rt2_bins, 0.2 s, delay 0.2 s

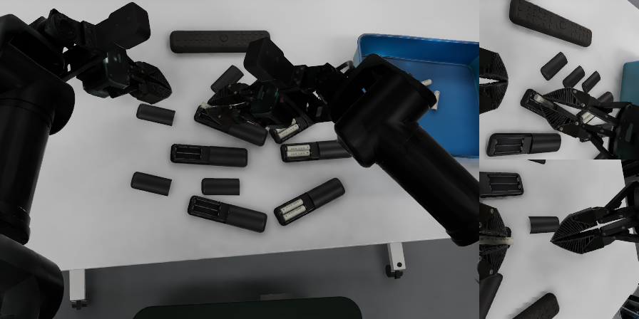R 537 124 41, 24 65 -72, 94 -34 1, 9. L 563 209 53, 8 -66 -75, -99 -13 0, 0. Camera 161 220 872, 31 -16 -94, -6 -99 14

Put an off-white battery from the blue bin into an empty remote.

0 127 128 127 129 129 126 255 128 128 128 128 128 128 255
